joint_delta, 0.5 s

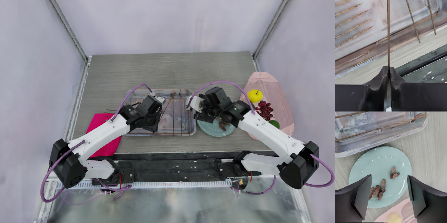R joints 35 66 55 -40 1 -43, 256 -152 165, 52 36 -78, 85 -29 44, 60. L joints -47 75 60 -46 -2 -22, 193 87 136, 35 -33 -88, -45 -88 15, 2. Camera -154 37 941, 47 -1 -88, -5 -100 -1

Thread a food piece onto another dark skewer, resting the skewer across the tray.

R286469459399354565501 L400680583529245236498
